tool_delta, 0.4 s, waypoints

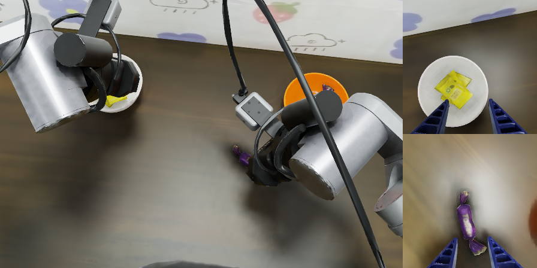R 108 817 250, -26 93 27, 73 0 68, 36. L -141 748 374, 15 87 48, 96 0 -30, 47. Camera 880, 0 94 34, 100 0 0

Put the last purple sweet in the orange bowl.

R496490510502500494501 L500500500500500500501
